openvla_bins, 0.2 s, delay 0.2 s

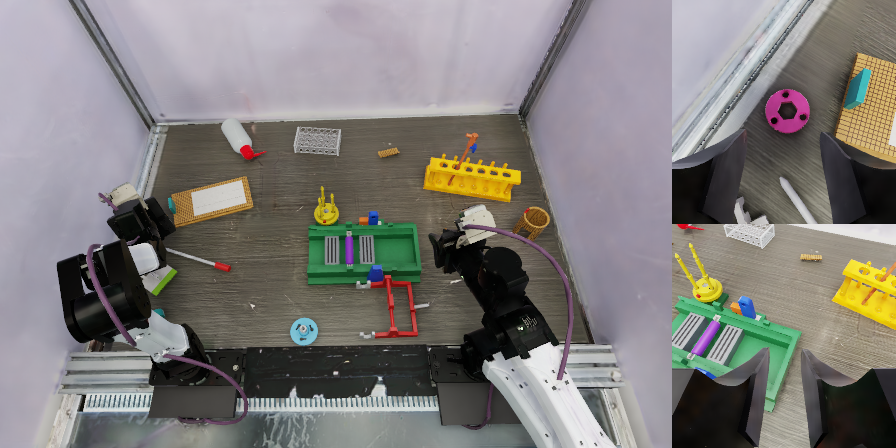R 215 22 840, -34 -70 63, 94 -32 15, 27. L -480 8 1040, -48 -36 80, 82 -51 26, 63. Camera 950, -3 -50 -87

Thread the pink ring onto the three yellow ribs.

128 128 128 128 128 128 80 128 128 128 127 128 128 184
